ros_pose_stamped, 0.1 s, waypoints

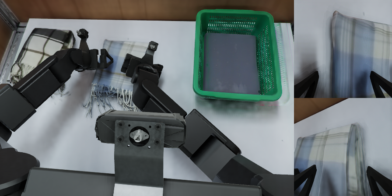R 494 91 46, 75 22 -63, -8 -91 -41, 88. L 501 242 35, 45 -37 -81, -6 -92 39, 87. Camera 23 -32 809, 40 10 -91, 9 -99 -7
right_pose: {position: {x: 0.4945, y: 0.0912, z: 0.0465}, orientation: {x: -0.893, y: 0.120, z: -0.396, w: 0.175}}
right_gripper: {position: 0.0881}
left_pose: {position: {x: 0.5010, y: 0.2424, z: 0.0355}, orientation: {x: 0.951, y: 0.016, z: 0.235, w: 0.201}}
left_gripper: {position: 0.0868}

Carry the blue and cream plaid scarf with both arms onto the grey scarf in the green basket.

right_pose: {position: {x: 0.4901, y: 0.0890, z: 0.0304}, orientation: {x: -0.902, y: 0.112, z: -0.382, w: 0.167}}
left_pose: {position: {x: 0.4997, y: 0.2359, z: 0.0282}, orientation: {x: 0.950, y: 0.014, z: 0.232, w: 0.209}}
